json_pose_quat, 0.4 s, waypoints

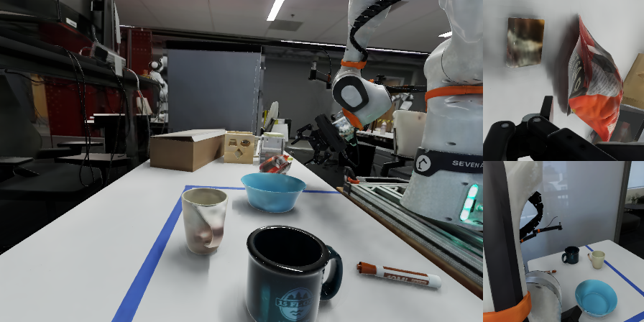R 203 -399 101, 60 -46 -65, 50 -42 76, 89. Camera 500 466 258, -9 -97 -22, -100 8 6
{"arm": {"position": [0.203, -0.399, 0.101], "rotation": [0.370, 0.821, 0.391, 0.191], "gripper": 0.089}}

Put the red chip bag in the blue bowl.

{"arm": {"position": [0.202, -0.414, 0.102], "rotation": [0.379, 0.815, 0.397, 0.186]}}
